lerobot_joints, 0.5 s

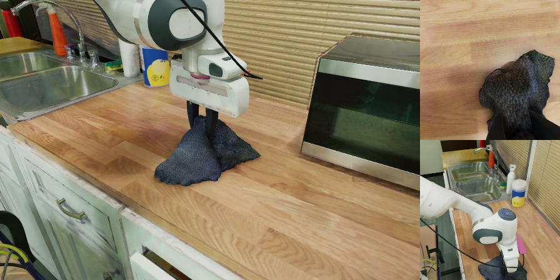R joints -23 -1 12 -135 1 134 40, 490 -97 61, 0 0 -100, -9 -100 0, 29. Camera 33 -436 387, 71 49 -51, 57 -82 1
{"j1.pos": -23.0, "j2.pos": -1.2, "j3.pos": 11.9, "j4.pos": -134.6, "j5.pos": 0.7, "j6.pos": 134.2, "j7.pos": 39.8, "grip.pos": 32}

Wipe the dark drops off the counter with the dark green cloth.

{"j1.pos": -23.0, "j2.pos": -1.2, "j3.pos": 11.9, "j4.pos": -134.4, "j5.pos": 0.7, "j6.pos": 134.2, "j7.pos": 39.8, "grip.pos": 0}
